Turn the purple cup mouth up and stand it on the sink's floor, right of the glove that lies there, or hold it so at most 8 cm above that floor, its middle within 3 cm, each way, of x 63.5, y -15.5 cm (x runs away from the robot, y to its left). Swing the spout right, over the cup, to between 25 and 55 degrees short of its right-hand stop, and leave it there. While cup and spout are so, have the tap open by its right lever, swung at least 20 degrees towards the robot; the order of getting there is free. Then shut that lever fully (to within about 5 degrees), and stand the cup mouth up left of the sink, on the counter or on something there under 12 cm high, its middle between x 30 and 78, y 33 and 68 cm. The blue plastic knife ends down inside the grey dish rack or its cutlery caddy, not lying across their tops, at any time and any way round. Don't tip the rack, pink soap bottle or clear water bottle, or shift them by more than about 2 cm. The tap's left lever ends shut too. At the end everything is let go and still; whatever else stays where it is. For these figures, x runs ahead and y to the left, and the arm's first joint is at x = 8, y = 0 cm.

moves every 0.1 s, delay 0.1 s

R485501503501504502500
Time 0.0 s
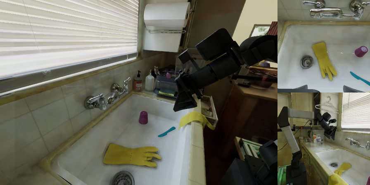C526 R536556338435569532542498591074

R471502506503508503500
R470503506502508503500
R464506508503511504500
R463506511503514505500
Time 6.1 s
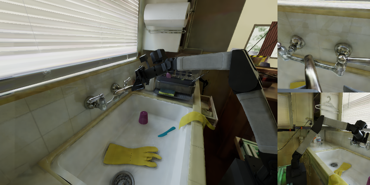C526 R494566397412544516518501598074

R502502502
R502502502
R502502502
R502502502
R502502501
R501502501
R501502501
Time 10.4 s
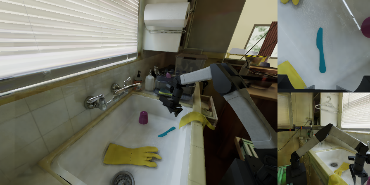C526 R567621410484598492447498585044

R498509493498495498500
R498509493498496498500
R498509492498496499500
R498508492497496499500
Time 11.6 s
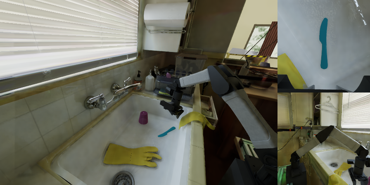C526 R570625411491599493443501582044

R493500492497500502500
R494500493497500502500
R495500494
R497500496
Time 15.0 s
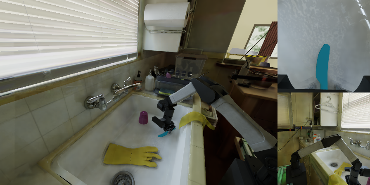C526 R558652402490599490443502582044

R500512499
R500512499
R500512499
R500512499
R500512499
R500512499
R500511499
R500512499
R500512499
R500512499
R500512499
R500511499
R500511499500499500460
R500512499500499500460
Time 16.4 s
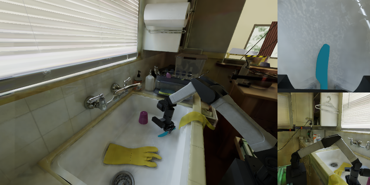C526 R557652403489599492443500582030

R503511495498499499470
R505511492498499499488
R505511493498499499488
R505511493498499499488
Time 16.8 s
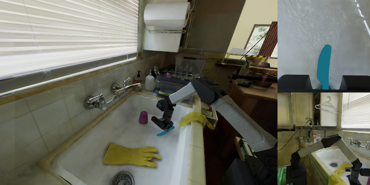C526 R557652404489599493443500582013

R505495493499504501490
R505479493500509503490
R504456493501515505490
R502434494502519507490
R497412503505522510490
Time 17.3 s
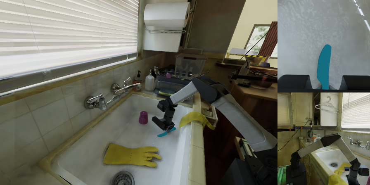C526 R560650398488599490451502587013

R492420514508517510490
R492417517509518510490
R497421510507519509490
R499416505505521509490
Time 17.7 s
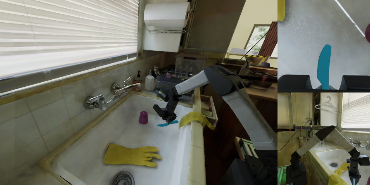C526 R557630402479598501467492594013

R499407507506522510490
R499424508505517508490
R498422510506517509490
R500420508505519509490
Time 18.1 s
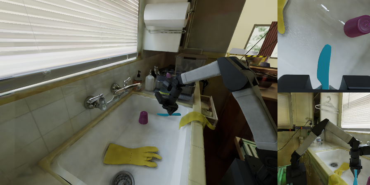C526 R556611405474596509484486598013

R502411505505522510490
R502423505506517508490
R504422506507518509490
R507425505507521509490
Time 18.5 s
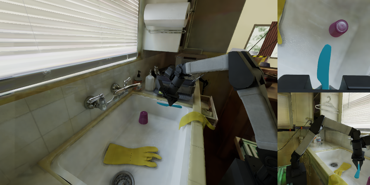C526 R555594407469594517502483598013

R510429507506524510490
R513428509508527511490
R515433510509527511490
R517438510509528511490
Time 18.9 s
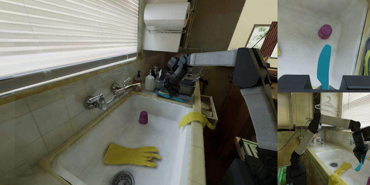C526 R556582411467590527526481595013

R517444510510528511490
R516447512511528511490
R516447514512528511490
R515447516513528512490
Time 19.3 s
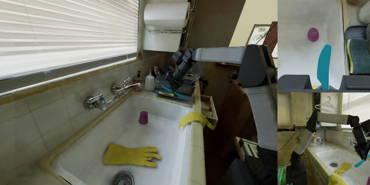C526 R560575414469587538550481584013

R516447517513528512490
R516445518514528512490
R517443518515528513490
R517441517515529513490
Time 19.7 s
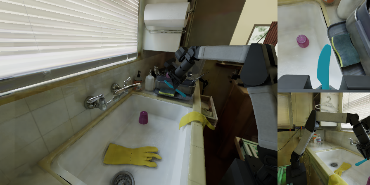C526 R563571419474583549571482568013

R517440516515529513490
R517439516516529513490
R517440516516529512490
R518442515515529512490
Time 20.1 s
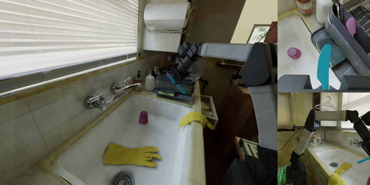C526 R566565424482578561588484545013

R519442514515529512490
R520447513513529512490
R522454512511528511490
R522460511509528511490
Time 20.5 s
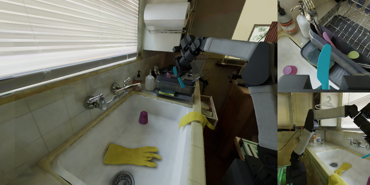C526 R569552429492568573598491520013

R520471508506525509490
R519481504504522507490
R515489498501515504490
R513490495500510502490
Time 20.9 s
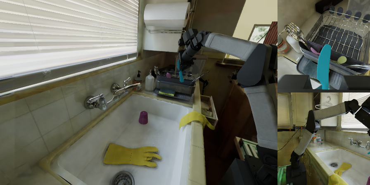C526 R572547433501563577600498499013

R511489495501506501490
R510486495502504500490
R509486495502503500490
R509486495502503500490
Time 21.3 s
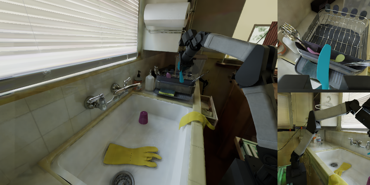C526 R573548433504564577600499496013

R508486495502503500490
R506486496
R504485496
R501486497503500501490
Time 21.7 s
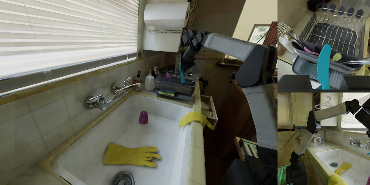C526 R575548433506564576600498494013

R501487497
R500490498
R500494499
hold
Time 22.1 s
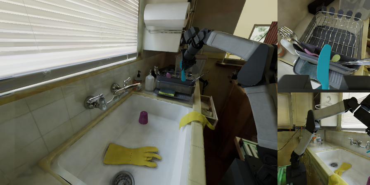C526 R575544432506563578600499494013

R499503501
R499503501
R499503502
R499503501
R499503501
R499503501
R499503501
R499503501
R499503501
R499502509505501499490
R499500517511502498490
R500498525517504497490
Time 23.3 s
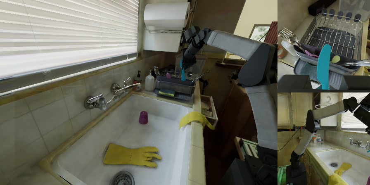C526 R575545433507561579600499493013

R500490530523505496490
R500478535529505496490
R498469537533505496490
R497465538534505497490
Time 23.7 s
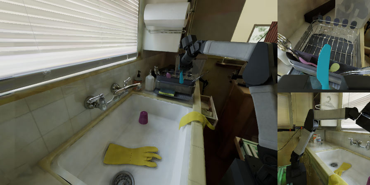C526 R576550442513546588599495488013

R498464537535506497490
R499466536534506497490
R499471535533507496490
R498479534530506496490
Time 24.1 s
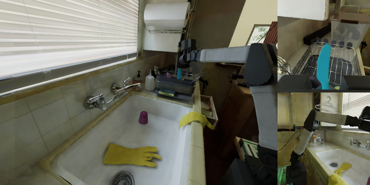C526 R576541453519516597598497482013

R496492533527506495490
R496510526519505495490
R497520519514504495490
R497529510509503497490
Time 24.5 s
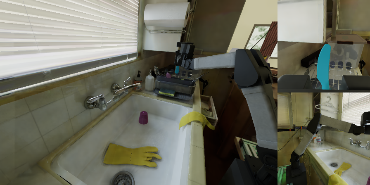C526 R576538462523492597597499476013

R497533505505502498490
R497537502503501499490
R496542502
R497546503
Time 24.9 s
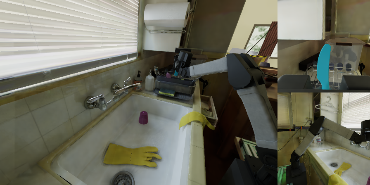C526 R576544463525487596597500474013

R498548505
R498540504
R499536503
R498532502
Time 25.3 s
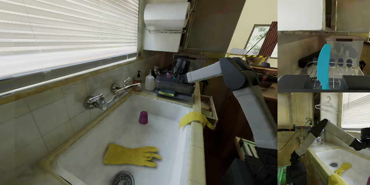C526 R576553464525486596597500474013

R498531502
R499531502497500498490
R499533502496500498490
R499532501496500498490
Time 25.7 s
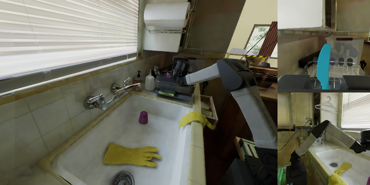C526 R576555464525485596597501474013

R499532500497500498490
R499533500497500498490
R499534500496500498490
R499532500496500498490
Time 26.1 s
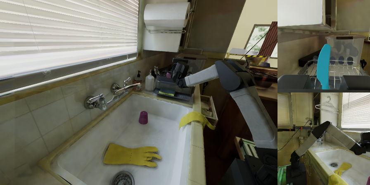C526 R576558465525485596597501474013

R499528500496500498490
R500525500497500498490
R500524499497500498490
R499524499497500498490
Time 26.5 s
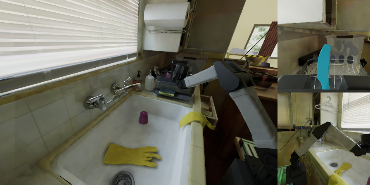C526 R576559465526485595597501474013

R500525499496500498490
R499523500496500498490
R499516500497500498490
R500505500
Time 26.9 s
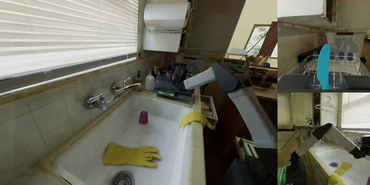C526 R576564464525487596597499474013

R500502500
R499502500
R499503500
R500502500
R500502500
R500502500
R500502500
R500502500
R500503500
R500502500
R500502500499500500527
R500502500499500500527
R500502500499500500525
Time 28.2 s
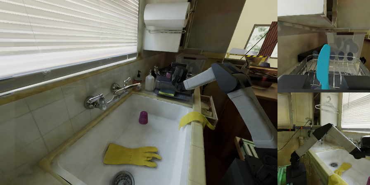C526 R575564465525487596597499475035

R500502500
R501502500
R501502500
hold
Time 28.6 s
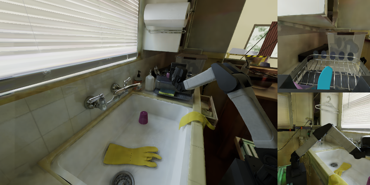C526 R575564464525487596597498475039

hold
hold
hold
R497493490
R494484480
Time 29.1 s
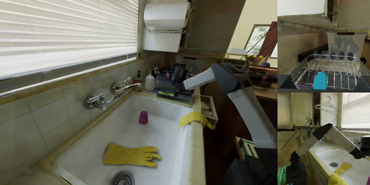C526 R575564464525487596597498475039

R492480467
R490474459
R490470462
R488469462504500501500
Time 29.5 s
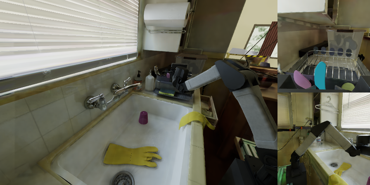C526 R573566454525492597597495475039

R488470460505500502500
R490465464507501503500
R488467468507500506535
R486472472507500508535
